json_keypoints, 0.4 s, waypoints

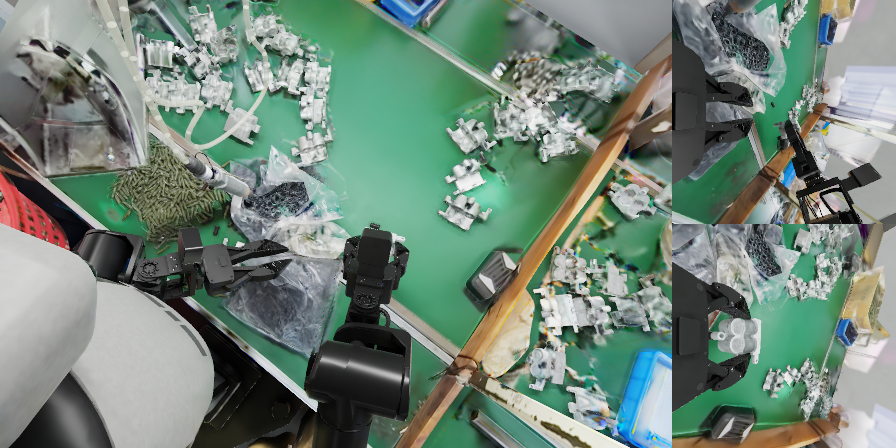R 393 -173 137, 62 21 -76, 43 -90 10, 66. L 252 -37 131, 72 -55 -43, -48 -83 27, 21. Camera 245 -175 915, 16 12 -98, 61 -80 0
{"right": {"points": [319.0, -198.7, 227.9, 374.6, -134.5, 132.7, 411.9, -211.8, 141.5]}, "left": {"points": [166.4, 28.9, 182.2, 242.5, -54.3, 136.3, 262.1, -20.2, 125.1]}}

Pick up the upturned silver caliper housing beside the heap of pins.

{"right": {"points": [380.6, -202.5, 226.2, 411.3, -170.1, 112.6, 443.3, -199.7, 121.6]}, "left": {"points": [125.2, 115.1, 195.9, 213.1, 55.0, 136.7, 221.8, 93.9, 124.8]}}
